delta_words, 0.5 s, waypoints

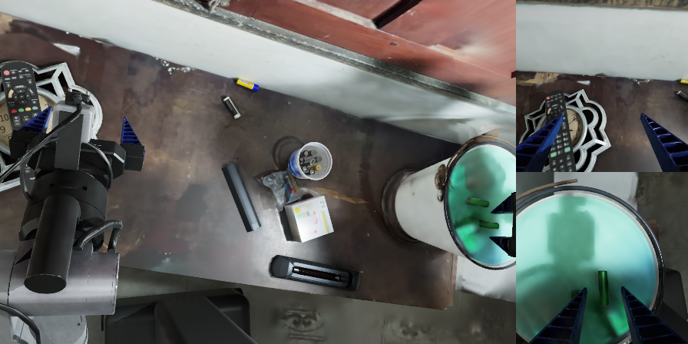R 701 608 -27, 34 94 -5, -15 0 -99, 47. L -36 665 141, 7 60 80, 100 -1 -8, 103. Camera 866, 33 94 9, 94 -33 0

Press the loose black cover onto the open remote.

R left 36 up 40 away 5 tipnear 1 cw 9 tipleft 1 open 1
